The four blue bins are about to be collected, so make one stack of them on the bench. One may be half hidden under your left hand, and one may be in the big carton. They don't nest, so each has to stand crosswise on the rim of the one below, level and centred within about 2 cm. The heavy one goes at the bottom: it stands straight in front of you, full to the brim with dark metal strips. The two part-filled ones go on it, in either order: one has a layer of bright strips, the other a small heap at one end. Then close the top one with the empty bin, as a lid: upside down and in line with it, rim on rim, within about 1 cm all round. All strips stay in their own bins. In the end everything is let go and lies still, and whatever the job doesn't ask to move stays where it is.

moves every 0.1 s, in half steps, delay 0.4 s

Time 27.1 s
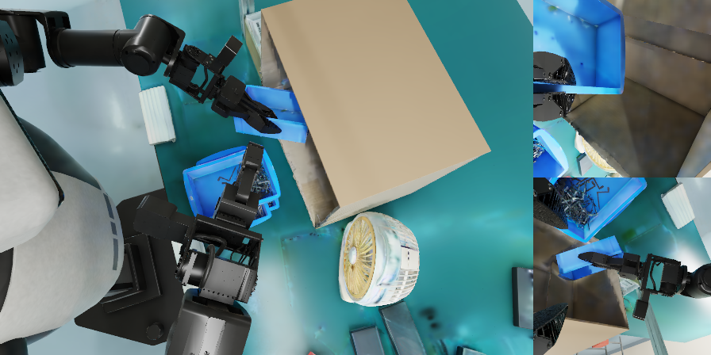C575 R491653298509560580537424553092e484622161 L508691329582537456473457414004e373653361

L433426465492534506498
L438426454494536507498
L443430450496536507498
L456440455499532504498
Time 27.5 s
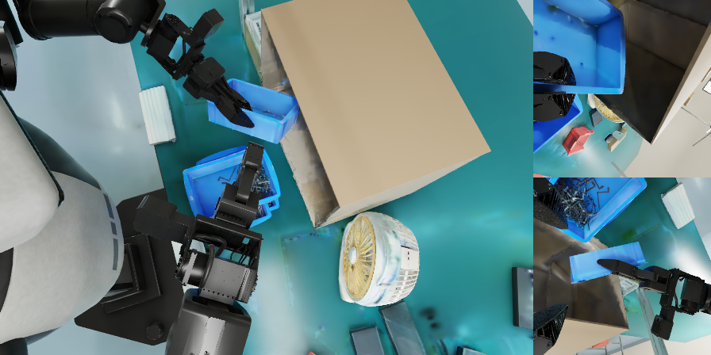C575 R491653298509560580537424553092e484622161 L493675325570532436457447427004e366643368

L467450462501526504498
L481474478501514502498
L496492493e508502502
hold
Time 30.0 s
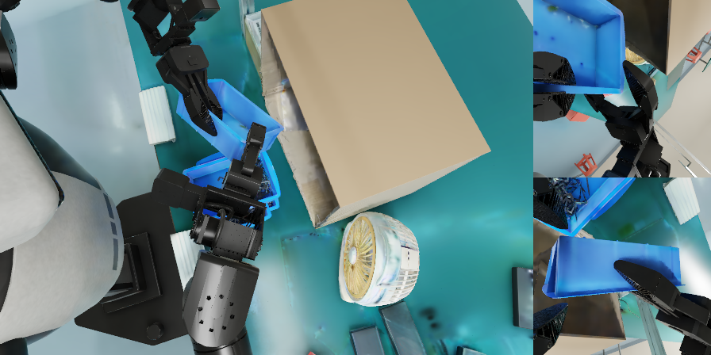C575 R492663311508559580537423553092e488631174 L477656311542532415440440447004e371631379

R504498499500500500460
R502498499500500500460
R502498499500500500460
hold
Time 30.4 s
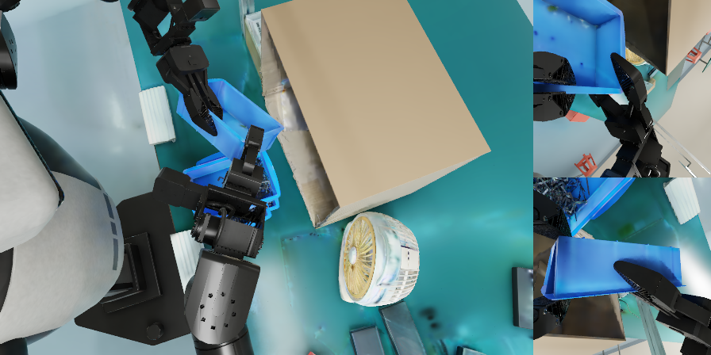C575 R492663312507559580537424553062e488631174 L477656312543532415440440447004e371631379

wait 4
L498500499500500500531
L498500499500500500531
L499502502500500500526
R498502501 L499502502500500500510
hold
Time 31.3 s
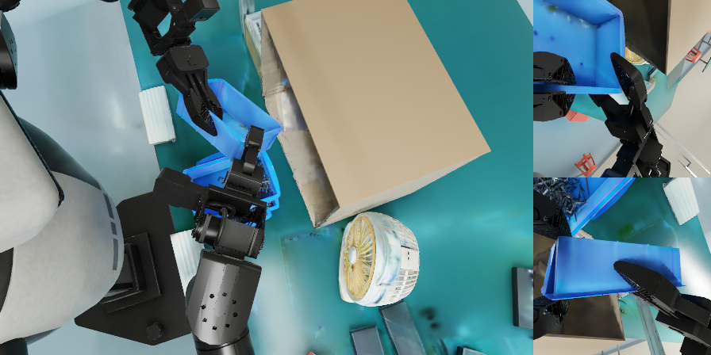C575 R492663312507559580537424553062e488631174 L477656311542532415440440447005e371631379

hold
R496502501
hold
L505478522
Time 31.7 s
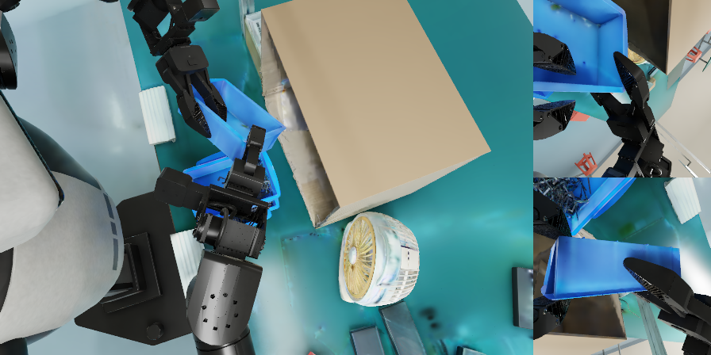C575 R493663312508559580537423553062e488631174 L477656311542532415440440447032e371630379

L505458545
L508466539
L508466539
L502460546
L507452558
R494500498504502507490 L496464563
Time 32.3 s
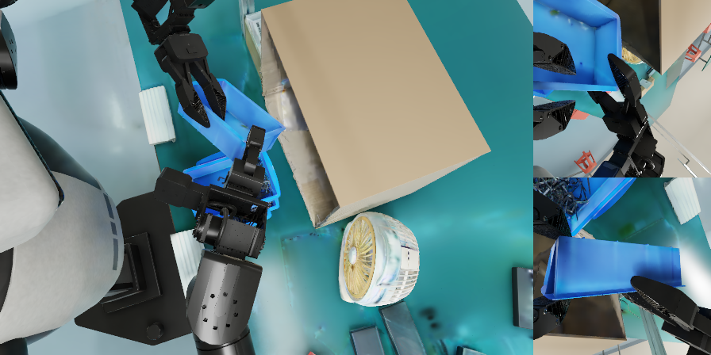C575 R493663312507559580537424553062e488631174 L477652316542531415440440448033e372628380

R490500499507506514490 L484476568
R491500495504506516490 L485486558
R489500495505508522490 L483486556
R485498496509510529490 L479484563
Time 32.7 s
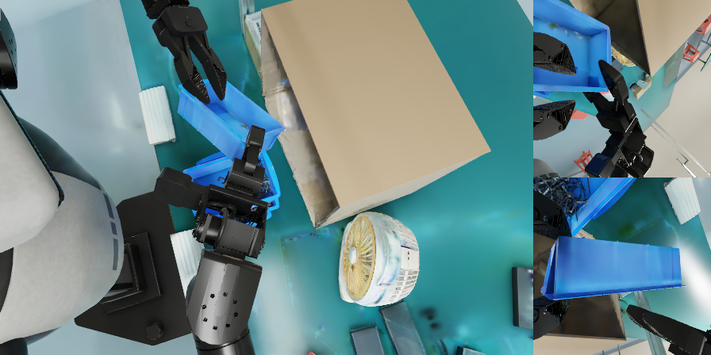C575 R493663312507559581537423552062e488631174 L478644325542531415439440448033e372625382

R489500495506508522490 L487488548
R488500493506508524490 L488488544
R483500493508512531490 L480488553
R479502492509512536490 L482486559
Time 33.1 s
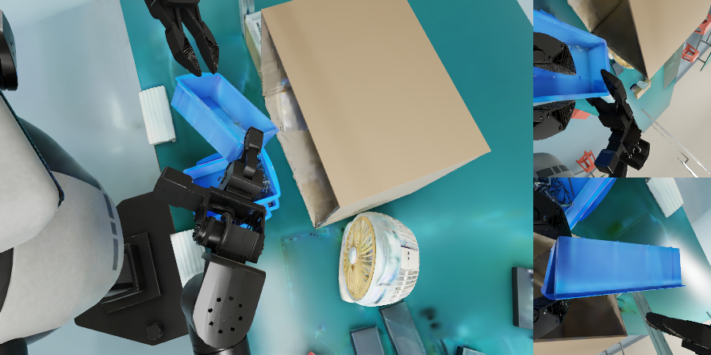C575 R490663312503556583550427547062e486633173 L474641337542532415439440448033e370623382

R477500492509512536490 L484486554
R480500490509512537490 L486488544
R478500488509512537490 L487490540
R479500486509512537490e458528480 L491492533
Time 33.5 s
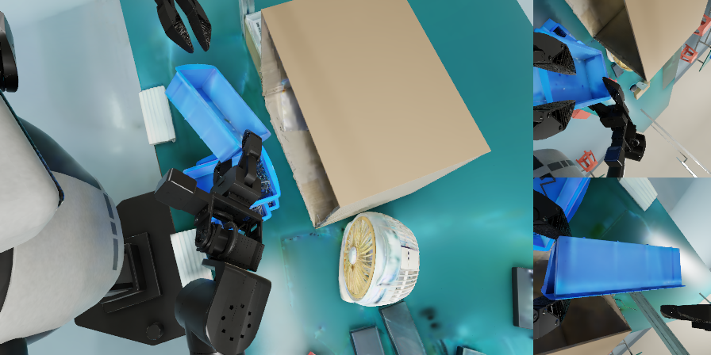C575 R486663311498551586567437539062e482637170 L470638347542531415439440448033e369622382

R477500486509512537490e455528482 L493492527
R477500486509510537490 L496496515
R477498486509510537490 L500498506
R480502482507510537490
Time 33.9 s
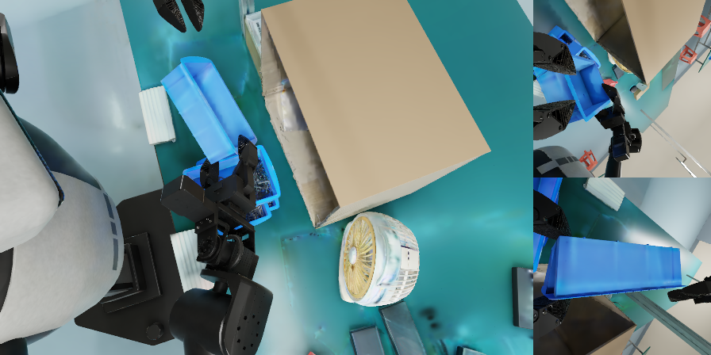C575 R481663310492544590584455529062e475641167 L467636356542532415439440448033e368620382

R478502482506510539490
R478502480506510539490
R479502478506510539490
R480504476506510539490
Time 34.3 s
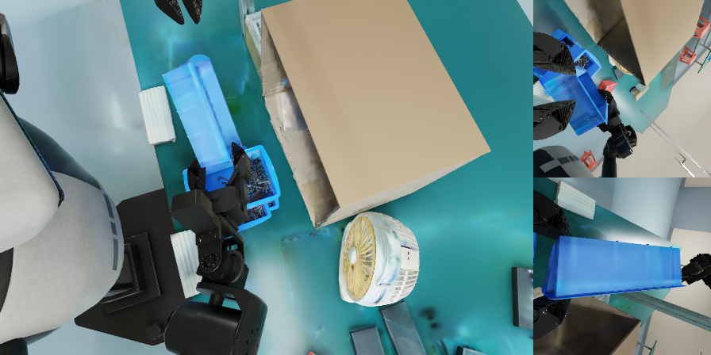C575 R476662307488535593595478520062e467645163 L466635359543532415440440447033e368619382

R481504476507510537490e452504477
R481506476506510539490e450504478
R479504478506510539490
R479506478506510539490
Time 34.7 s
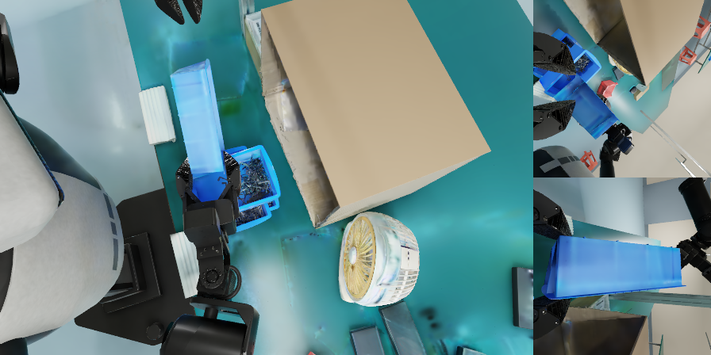C575 R471661304486526595599504513062e460646158 L466635359542532415440440447033e368619383

R480508476506508539490
R480510476506510539490
R480510476506510539490
R479512478506510539490
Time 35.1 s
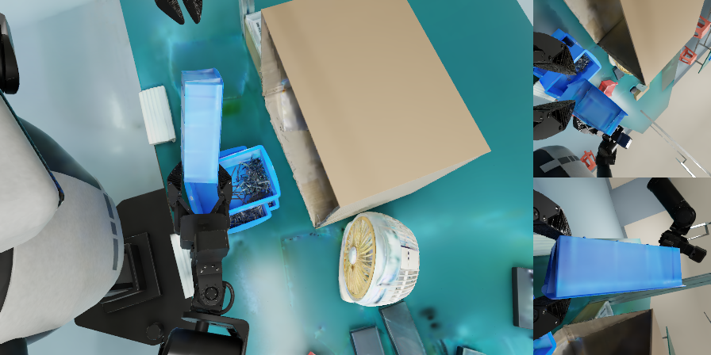C575 R466661300487518598595530508062e451646154 L466635359542532415440440447033e368619383

R481512478504510538490
R481514478504510538490
R483514479507512537490e452492487
R483518479507514537490e447496490
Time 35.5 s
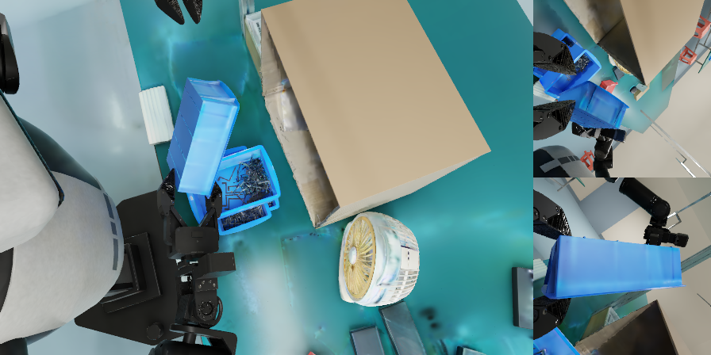C575 R462662296490509599584554504062e443644150 L466635359542532415440440447033e368619383

R484518481506514539490
R486520484506514539490
R487520486507514537490
R487522488506516539490
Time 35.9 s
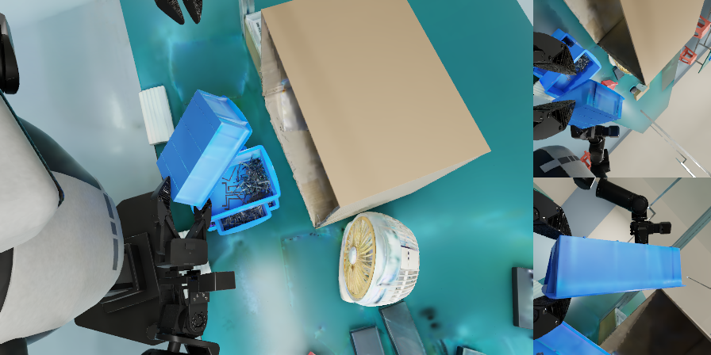C575 R459664292496503600567574500062e435643147 L466635359542532415440440447033e368619383

R489524489506516539490
R488528491507516537490
R490528491507516537490
R491528494506516533490
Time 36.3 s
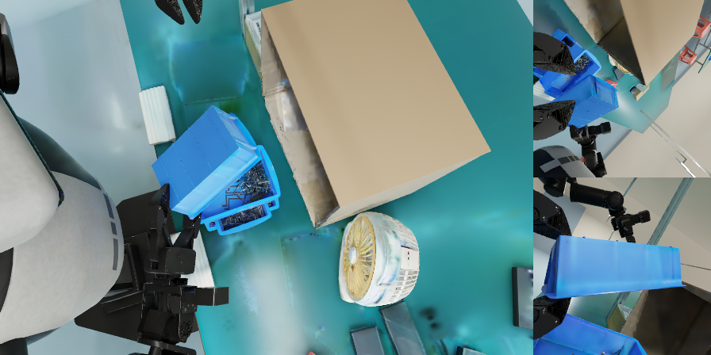C575 R457668289507499600545589498062e426642146 L466635359542532415440440447033e368619383

R493524494505514526490e456502511
R495518497505510522490
R499512498502506515490
R501510498502506509490
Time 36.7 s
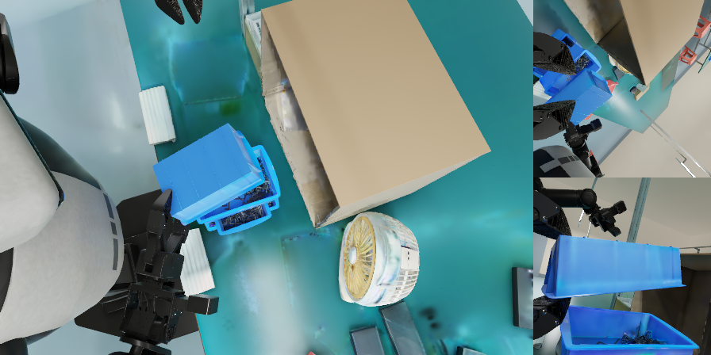C575 R455673287519498598521598498062e418642147 L466635359542532415440440447033e368619383

R499512498502506509490
R497512497501504511490
R499510498501504511490
R500512500502506509490
